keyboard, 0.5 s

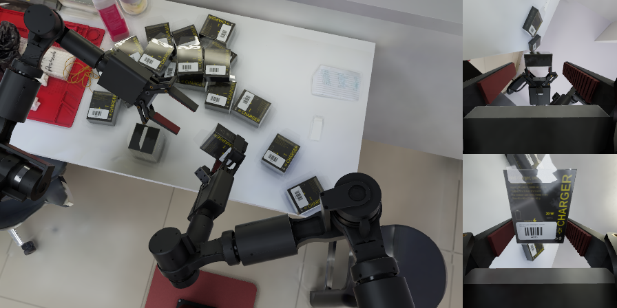R -3 974 286, 24 53 82, 54 -77 34, 74. L -106 922 338, 81 35 -47, 54 -78 33, 84. Camera 1130, 0 96 27, 100 0 0

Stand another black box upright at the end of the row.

R> x5 L> d22 f8 s12 z2
